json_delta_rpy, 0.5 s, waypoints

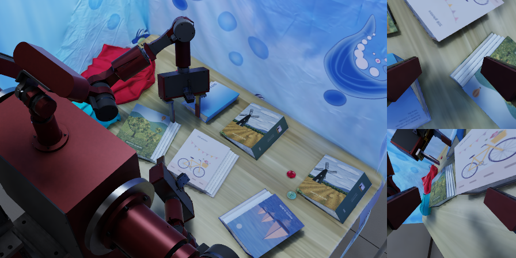R 291 -28 78, 63 66 -42, 10 -60 -79, 92. L 488 87 64, -36 -35 -86, -89 42 20, 83. Camera -256 -593 1300, 46 40 -79, 65 -76 0

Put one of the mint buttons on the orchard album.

{"right": {"position": {"x": 37.5, "y": -55.4, "z": 16.9}, "rotation": {"roll": -12.3, "pitch": 2.7, "yaw": 0.6}, "grip": 0.90}, "left": {"position": {"x": 28.5, "y": 72.7, "z": 22.2}, "rotation": {"roll": 18.2, "pitch": -2.6, "yaw": 36.0}, "grip": 0.65}}
